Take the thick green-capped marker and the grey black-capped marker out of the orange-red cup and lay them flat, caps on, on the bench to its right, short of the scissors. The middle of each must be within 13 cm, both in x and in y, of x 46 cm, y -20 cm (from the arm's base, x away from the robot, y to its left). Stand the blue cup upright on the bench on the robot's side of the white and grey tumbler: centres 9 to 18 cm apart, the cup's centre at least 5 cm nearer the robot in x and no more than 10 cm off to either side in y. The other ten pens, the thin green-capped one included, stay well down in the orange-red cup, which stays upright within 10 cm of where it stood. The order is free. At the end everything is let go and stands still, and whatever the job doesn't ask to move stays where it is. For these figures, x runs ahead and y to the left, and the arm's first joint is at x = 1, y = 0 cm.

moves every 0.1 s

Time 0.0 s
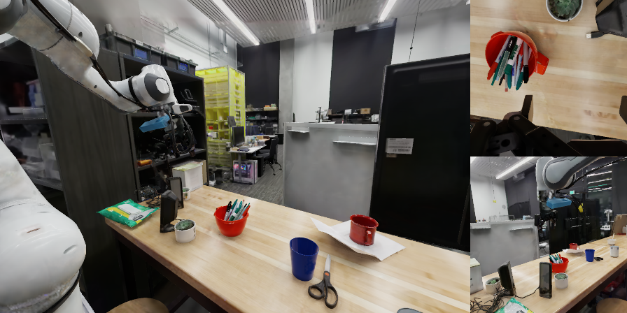C512 R452539440525596510417516553088e408460317

R506507500500502500460
R511513499499504499460
R521524499499508498460
R531532499498511497460
R527527500499509497460
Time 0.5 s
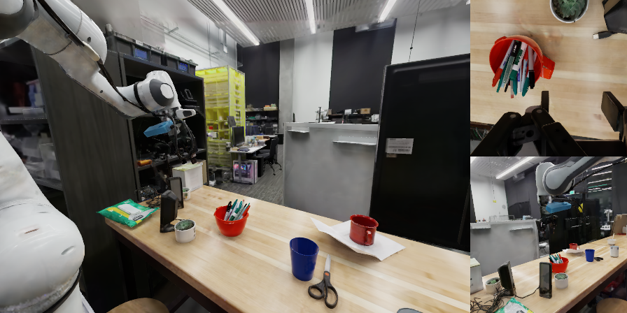C512 R455543439526596507420517557058e409459319

R528529500499509497466
R529530500499510497475
R531531499499511496484
R533535499498511496493
R534537500498512496500
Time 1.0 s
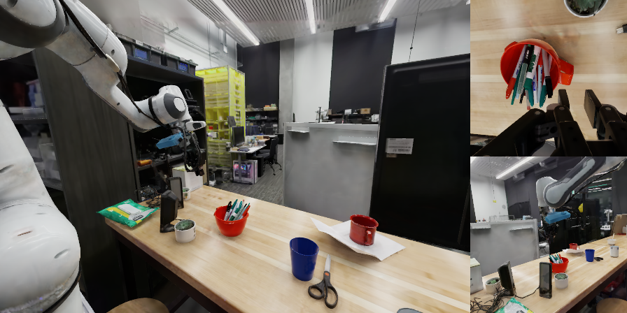C512 R466556438529596500429521567023e415460327

R534538501498512496500
R534538501498512496500
R535537502498512497500
R535536503498512497500
R536535505499513497500
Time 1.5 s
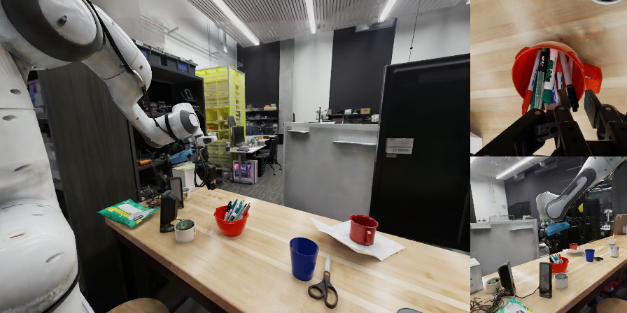C512 R477569436531595493439526575023e422461335

R535533506499512497500
R532530506499511497500
R528524506499509497500
R524520506500507497500
R521515506500506497500
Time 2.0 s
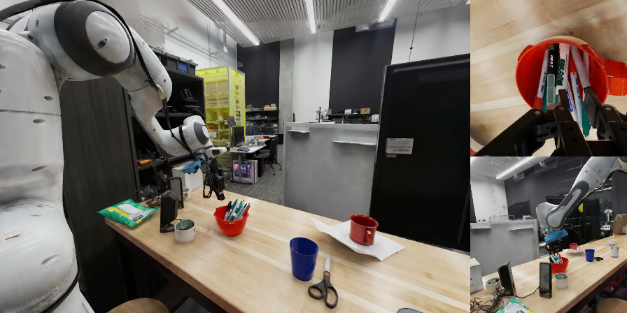C512 R486581436532594486450529582023e431464344

R518512505500505498500
R517510505500505498500
R515508504500504498500
R515507504500504498500
R514506503500503498500
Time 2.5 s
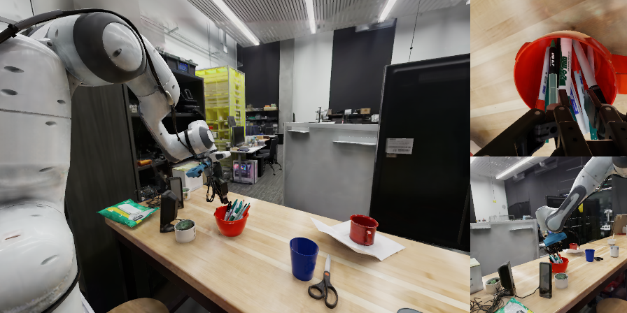C512 R490585436532593484455530584023e434466347

R514506503500503498500
R513505502500503498500
R511503502
R509501502
R508500502
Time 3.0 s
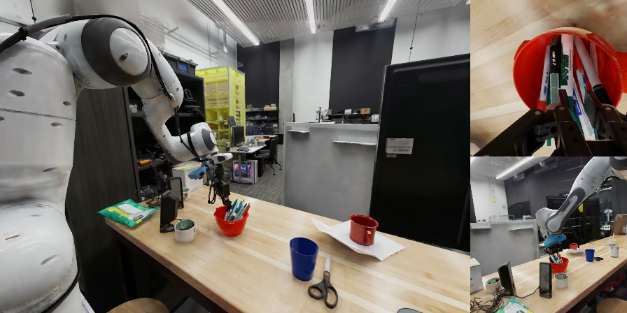C512 R492587437532593483457530585023e436467349

R507499502
R506499502
R504500501
hold
hold
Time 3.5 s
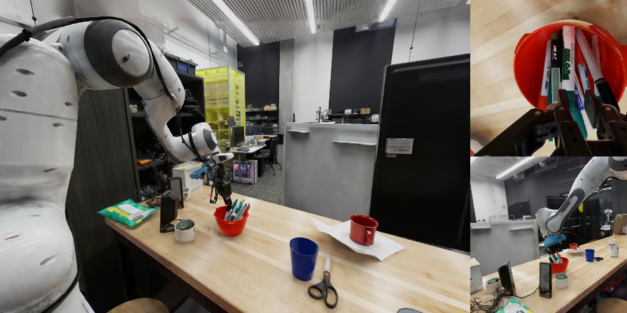C512 R494587437533593483458530585023e437468350

hold
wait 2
R502509498500501500500
R505516497500503500500
R506521497500504500500
R507523497
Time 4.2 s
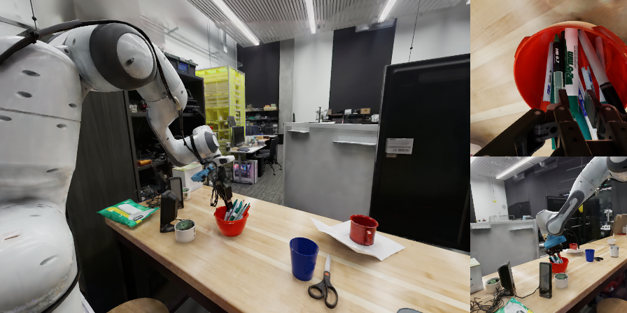C512 R495591436533593482460531586023e438469351

R506520499
R505516500
R504512501
R504510501
R503510501
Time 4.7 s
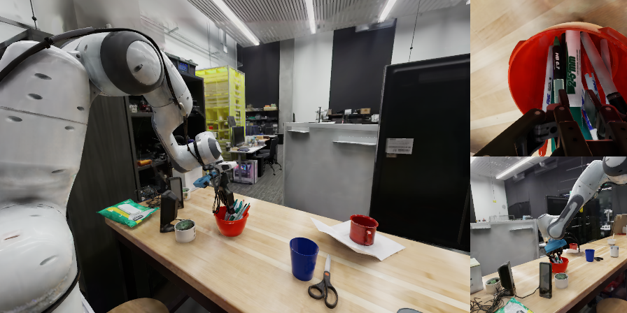C512 R497596435533593481461532587023e441471353

R503510500
R503509500
R502506501
R501503501
R500501501
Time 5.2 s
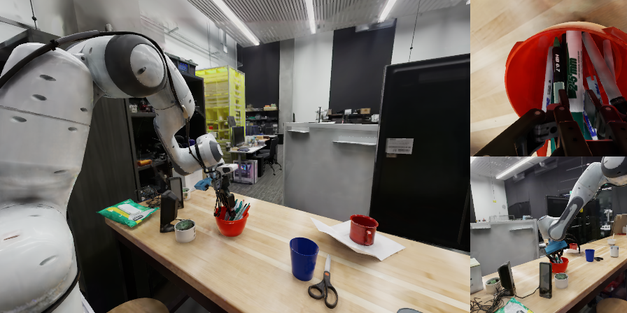C512 R498598435533593481461531587023e442471354

R500501502
hold
hold
hold
hold
hold
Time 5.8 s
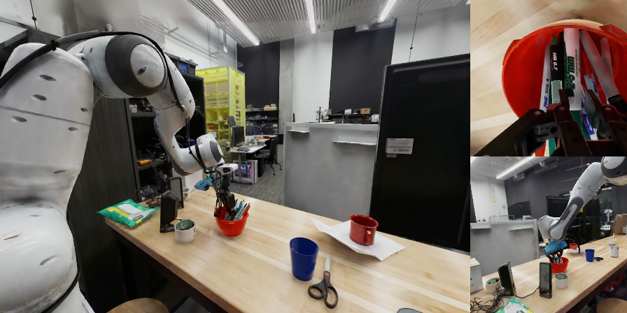C512 R498599435533593482461531587023e442471354

hold
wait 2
R499500498500500500476
R499500498500500500476
R499500498500500500479
R499500499500499500484
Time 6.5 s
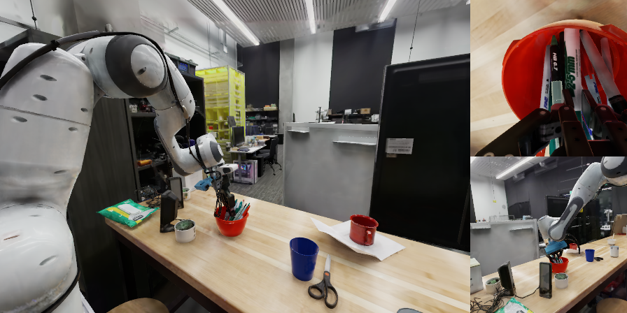C512 R498599435533593482461530587016e442471354

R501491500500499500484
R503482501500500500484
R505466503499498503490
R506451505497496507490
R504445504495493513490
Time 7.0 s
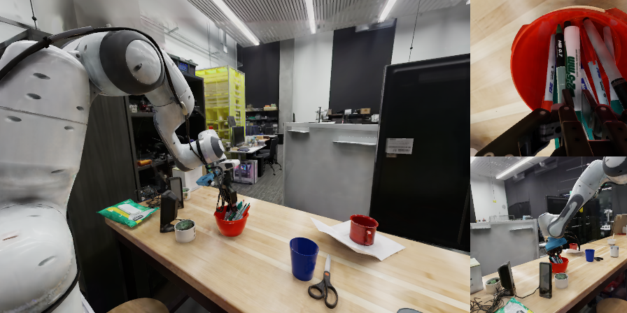C512 R500592436532593483459530586016e441470352

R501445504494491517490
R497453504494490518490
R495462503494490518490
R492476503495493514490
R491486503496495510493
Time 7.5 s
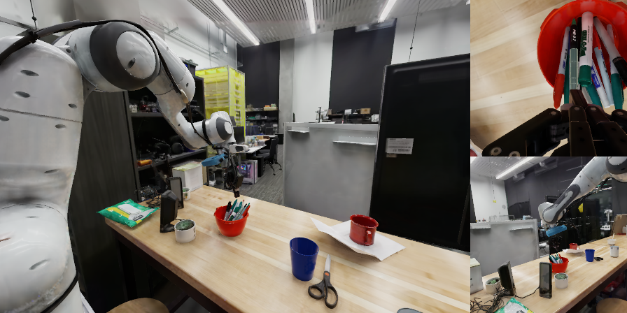C512 R503578436520596480447528580000e440469350

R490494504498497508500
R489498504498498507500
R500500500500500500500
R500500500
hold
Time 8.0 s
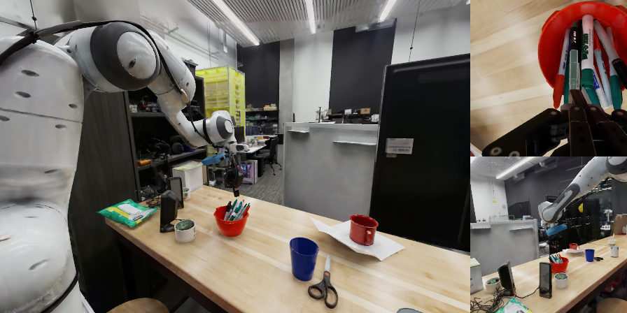C512 R502578436519596479446528580000e440469350

hold
hold
hold
R496503502501501498524
R492507502502502495524
R486513503503503492521
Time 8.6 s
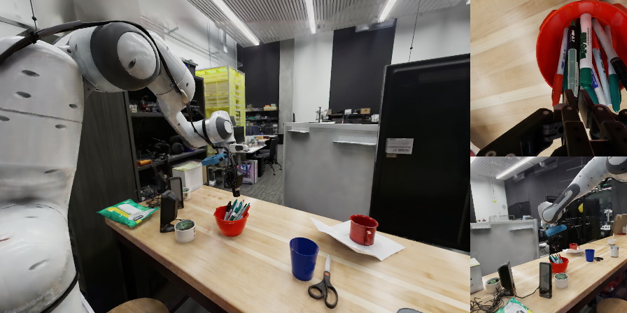C512 R502578437521596480448528581016e440469350

R482517502503503491512
R481516500503503492500
R483512498503502492500
R487508497503502493500
R490504496503502493500
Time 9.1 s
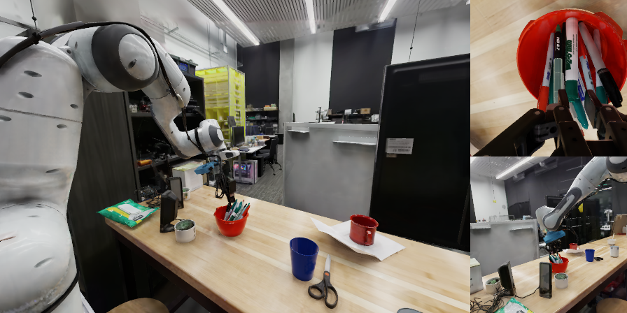C512 R497585439528594482453530583024e439469351

R490503496502502494500
R491502496502501494500
R490502497502501495500
R491502497502501495500
R493500496502501496500
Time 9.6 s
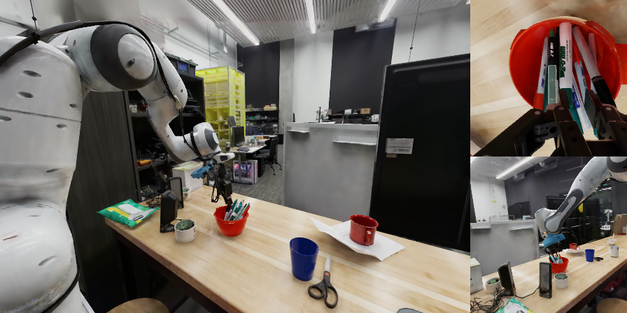C512 R494587439532593483456530585024e438469351

R495498496501500497500
R497496496
R498495496
R498495497
R498495496
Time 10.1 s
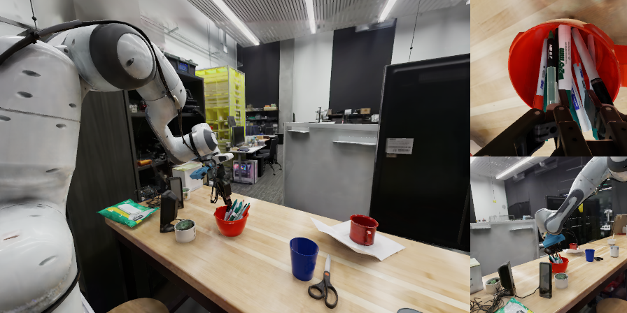C512 R493588439533593483457531585024e437468350

R498496497
R499497497
R500499498
hold
hold
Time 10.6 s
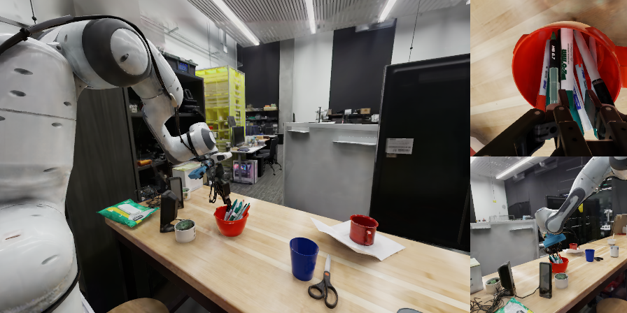C512 R493586438535592484457531585024e436467349

hold
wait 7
R504510500
R507518498500501500500
R509523497
R507521497
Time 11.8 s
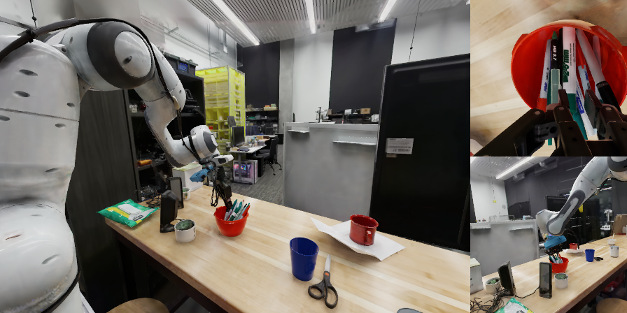C512 R495590437535592484458531585024e437468350

R506519498
R505515499
R504513499
R504512498
R504512498
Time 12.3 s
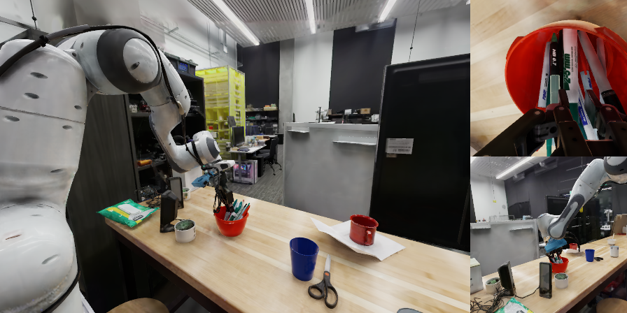C512 R496595436535592484458531585024e439470352

R504512498
R504511498
R504510498
R503507499
R502505499
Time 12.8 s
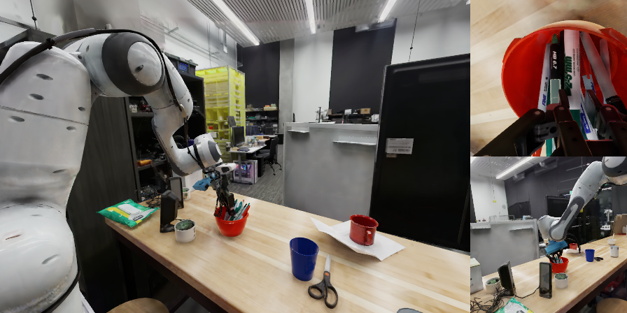C512 R497598436535592484458531585024e441471353

R501503500
R501502500
hold
hold
hold
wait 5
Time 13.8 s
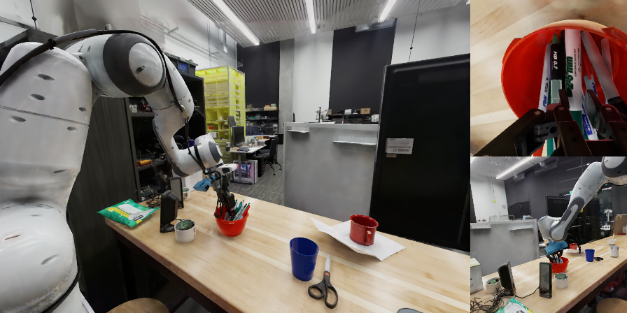C512 R498599436535592484458531585024e441471354

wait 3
R499500500
R500501500
hold
hold
R500501499500500500476
R500501499500500500476
R500501499500500500479
R500501499500500500484
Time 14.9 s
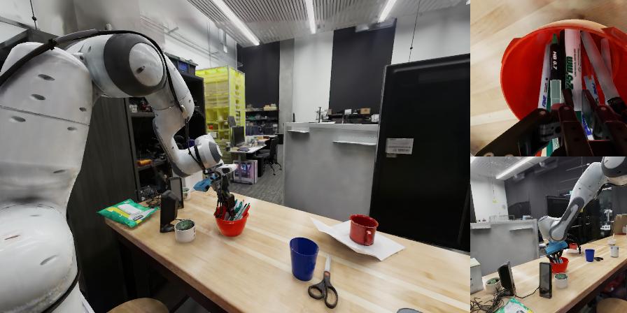C512 R498599436535592484458531585016e441471353

R502493501500500500484
R503484502500500500484
R505470504500499502490
R507456506499498504490
R505446504496496510490
R503442502494493514490
R499447501493492516490
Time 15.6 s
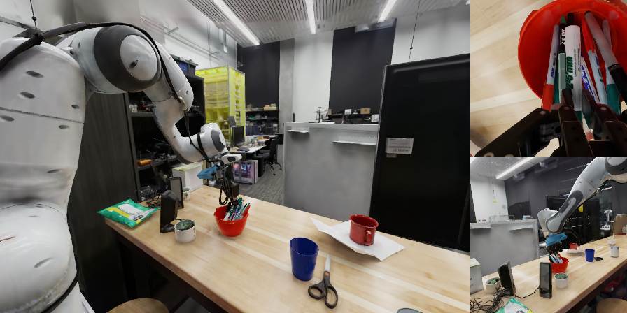C512 R501586438529594484453529583016e440469351

R497454501494492515490
R494470500495495512490
R493482500497497509490
R492490499497498506490
R491494499498498505490
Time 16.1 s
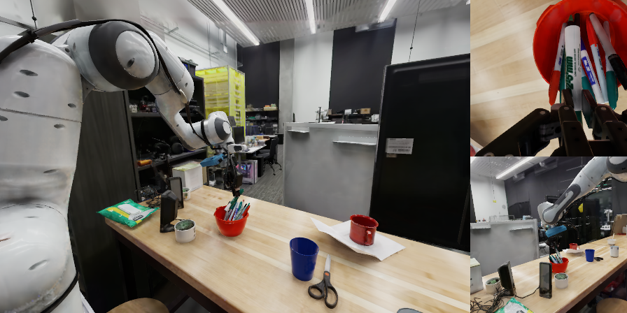C512 R502578438523596482447528580016e440469349

R491494500498499505490
R492494500498499505490
R494494500499499504490
R497495501
R498498500
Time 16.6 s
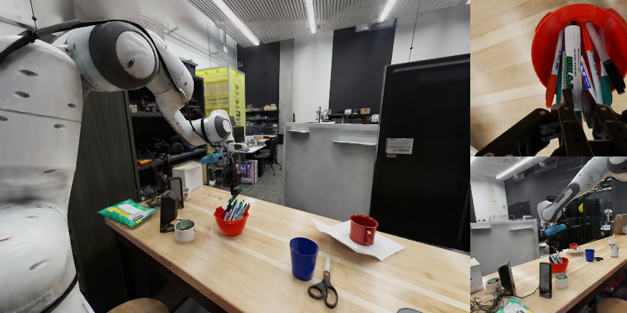C512 R500577438519596481444527579016e440469349

hold
hold
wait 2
R502501490499499502490
R503501481498498505490
R507501467497496508490
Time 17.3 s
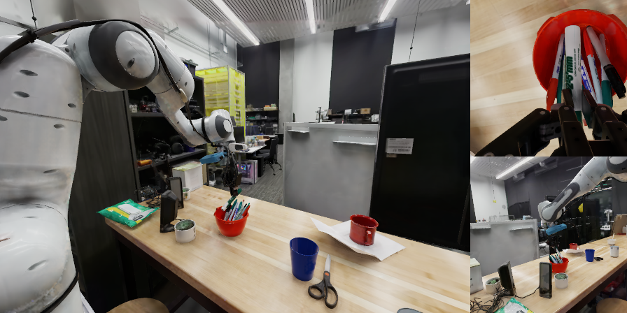C512 R500577436515597480442526578016e440468349

R510500455496494511490
R509499458497495509490
R508499454497495509490
R506499452497494510490
R505500448496493511490
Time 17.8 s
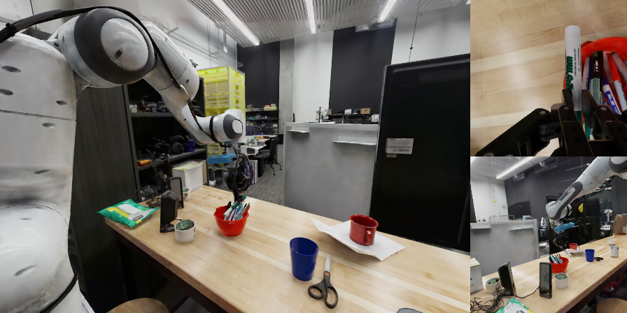C512 R503578424504597476435521573016e441467345

R504499459497495508490
R505501458497495509490
R504504456497494510490
R505506450496493511490
R505505458497495508490
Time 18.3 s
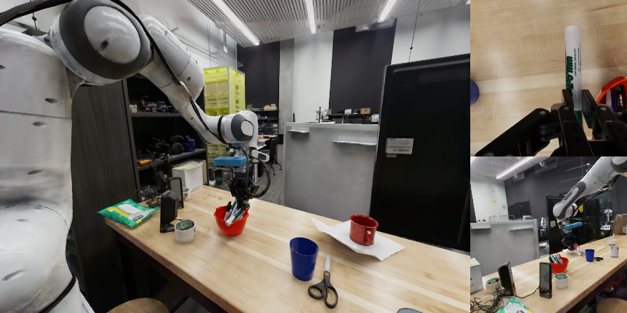C512 R506579407491595470426513565016e442466342

R505510459497495508490
R505515459497495509490
R505520456497494510490
R505518465498496508490
R505526469498497507490
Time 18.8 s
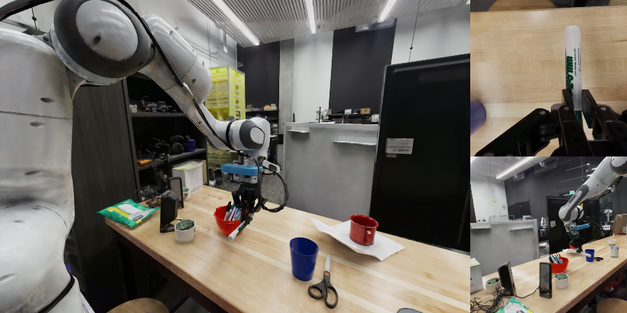C512 R508583394483593466420507560016e444467340

R504532472498497507490
R505539471497497507490
R505533477498497505490
R507537482498498503490
R508537486499498501490
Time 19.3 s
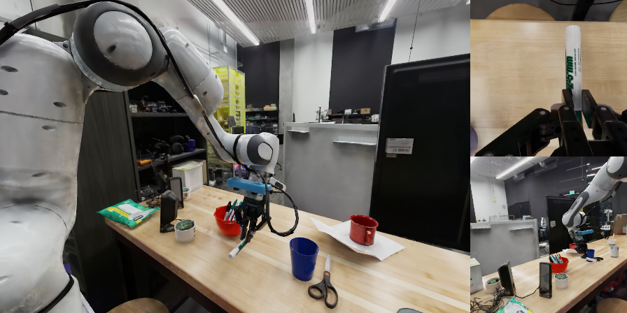C512 R507594385474589463418500557016e450470342

R509538488499498500490
R509531489
R510528490499498498490
R510525491500497497490
R510522492500497496490
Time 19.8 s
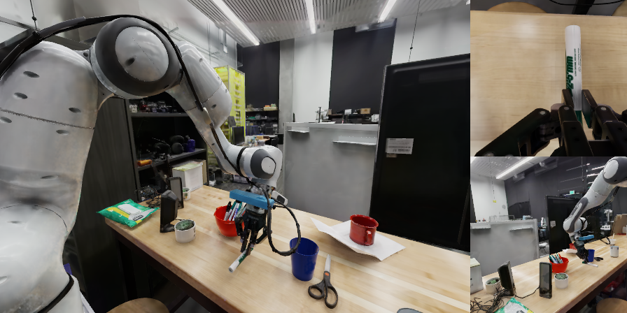C512 R507603383471588462418497557016e455473344

R510520492500498496490
R509517492499498496490
R509516493499498496490
R509516493499498496490
R509516494499498496490
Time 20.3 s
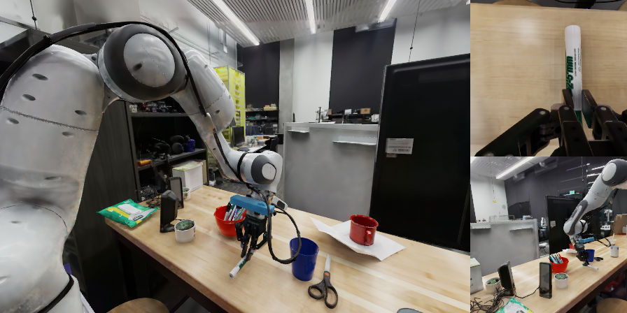C512 R507608383471588462417497556016e457474345

R509516494499499496490
R509513494499499495490
R510510494500499495490
R510508494500499495490
R509506494499499495490
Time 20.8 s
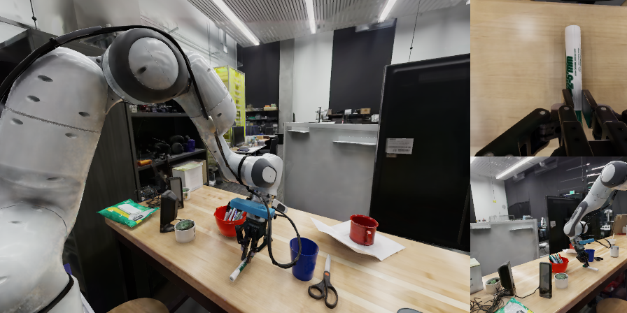C512 R508610383471588462417496556016e458475346

R508506494499499495490
R508506494499499495490
R506506495499499496490
R503504496
R501502498
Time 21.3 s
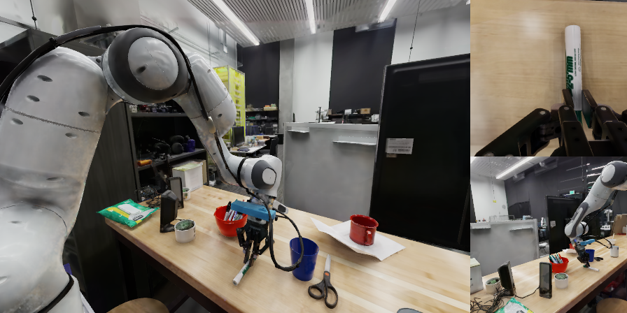C512 R510611381474589461416500555016e458475346

hold
hold
hold
R500499501500500500514
R500499501500500500514
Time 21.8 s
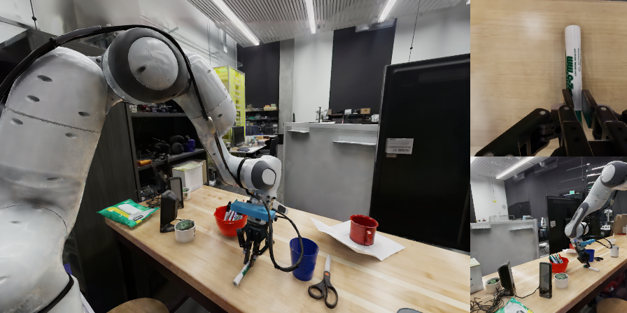C512 R510612381475589461417500555020e457475345

R499489502502500499514
R498480504503499498507
R497463508506499496500
R493449511509498494500
R486438520513497492500
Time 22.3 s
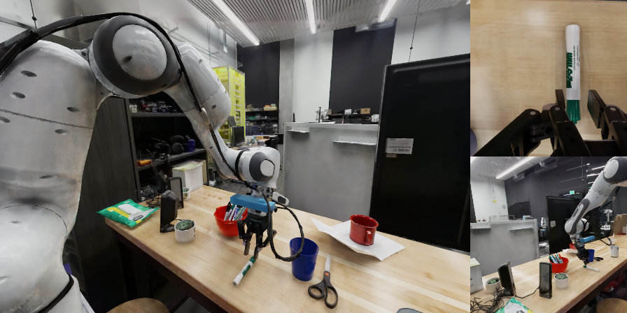C512 R512603384480591465416503555030e452472343

R479431528516496490500
R472436539519495489491
R466444547521494488491
R465462548519494489494
R466477545517495490500
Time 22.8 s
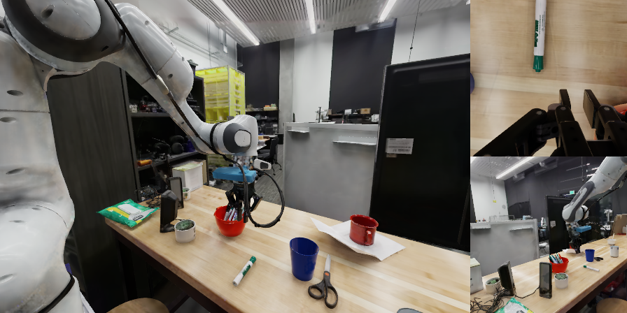C512 R505583401498599484414506550021e434462335

R470488543515496492500
R478495529511498495500
R480498530510499496500
R480498534511499495500
R477498541512499494500
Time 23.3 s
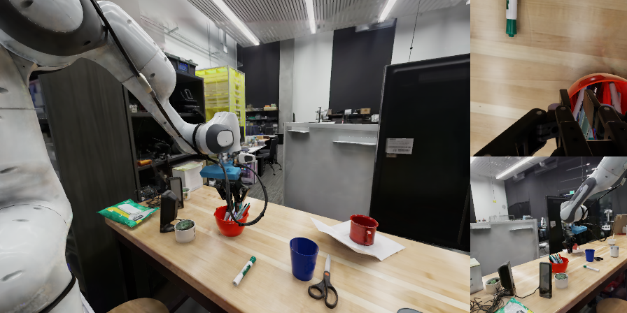C512 R499581415509600498412509547021e427461333

R479498532509499496500
R479500532509499496500
R481501533509499495500
R482503534509499495500
R484504530507499495500
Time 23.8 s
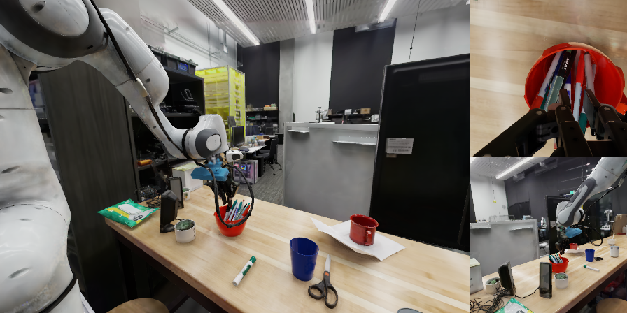C512 R492582428516598510412509547021e426461334

R487508525506499496500
R492511520504499497500
R494513517503499498500
R496512514
R496511513502499500500
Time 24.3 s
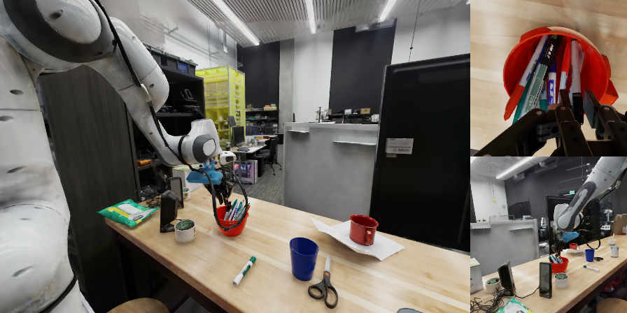C512 R489585434520597515412511546021e427462336

R496509512
R497508512502500499500
R497508511
R497507511
R497506509
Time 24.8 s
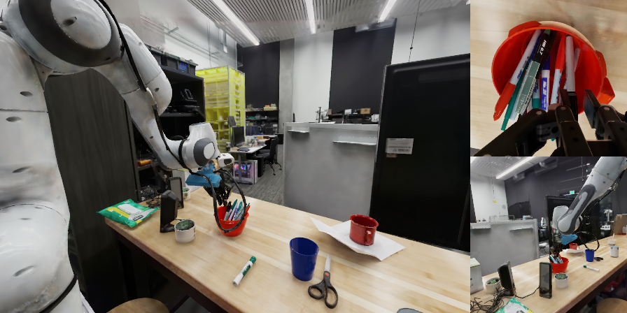C512 R488587437521596517412511546021e429462338

R498504507
R500502506
R501501505
R501501505
R501501505
R501501505
R501500505
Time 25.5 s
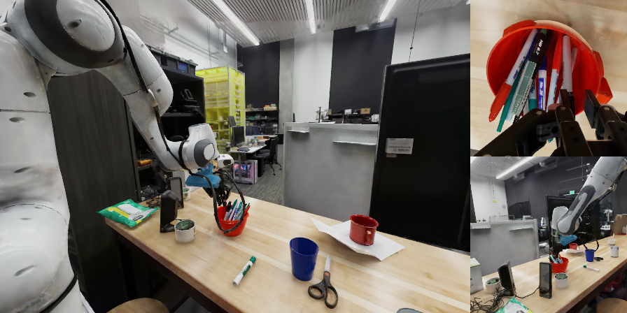C512 R487588438521596517412511546021e430463339

R501500503
R501500502
hold
hold
hold
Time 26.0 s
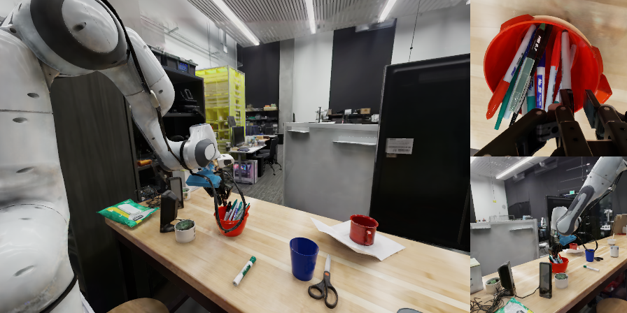C512 R487588439521596517412511546021e431463340

R500499498
R500499498
R500499498
R501499498
R501499498
R500499498
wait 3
R502509500500499500500
R504517501
R505524503501498500500
R504522504
R505522507
R505519508
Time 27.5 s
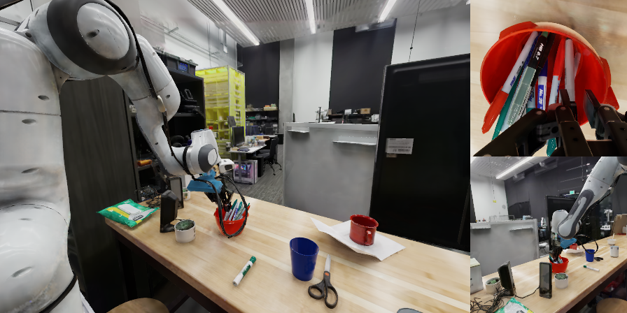C512 R488593438520597516411511545021e434464342

R505517508
R505515509
R505515509
R505514509
R504514509
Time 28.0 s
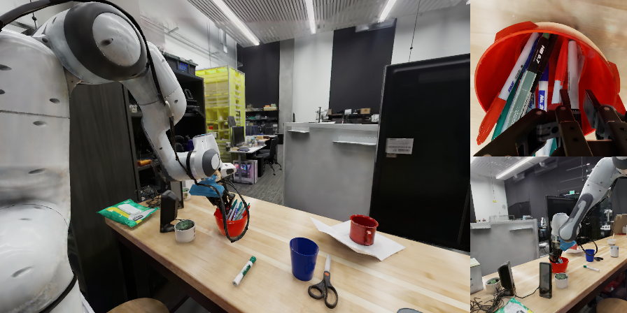C512 R489597438520597516411511544021e437466344

R503513508
R502510508
R501507508
R500505507
R500504507
